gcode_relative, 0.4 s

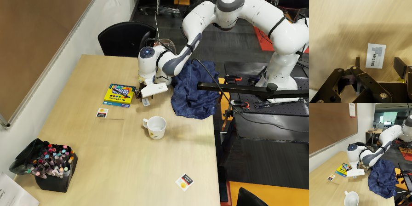R 668 45 35, 5 -9 -99, 89 45 0, 65. Camera 552 933 975, 5 -67 -74, -100 -8 0

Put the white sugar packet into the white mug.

G91 G1 X0.5 Y0.0 Z-12.0 A0.2 B0.2 C-0.6 S64.5
